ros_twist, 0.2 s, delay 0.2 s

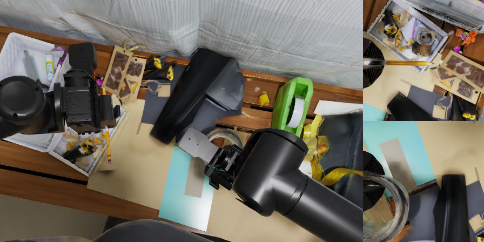R 257 -26 105, 7 19 -98, 97 -26 2, 17. L 268 248 163, 1 -1 -100, 41 -91 1, 7. Camera 159 27 1021, 19 6 -98, 30 -95 0

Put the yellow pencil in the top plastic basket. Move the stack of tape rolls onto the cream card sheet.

right_twist: {linear: {x: -0.103, y: 0.071, z: -0.067}, angular: {x: 0.00, y: 0.00, z: 0.00}}
right_gripper: {position: 0.000}
left_twist: {linear: {x: 0.079, y: 0.283, z: 0.030}, angular: {x: -0.03, y: 0.00, z: 0.33}}
left_gripper: {position: 0.000}
